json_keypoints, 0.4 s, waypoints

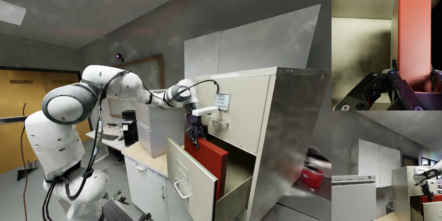R 412 -368 423, -20 -32 -93, -87 50 1, 41. Camera -89 -497 730, 81 54 -23, 54 -84 -5
{"arm": {"points": [436.0, -329.5, 534.5, 438.6, -383.4, 423.0, 385.4, -352.7, 423.8]}}

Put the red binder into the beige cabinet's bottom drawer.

{"arm": {"points": [429.3, -333.0, 511.9, 414.6, -377.8, 401.1, 396.4, -366.9, 401.1]}}
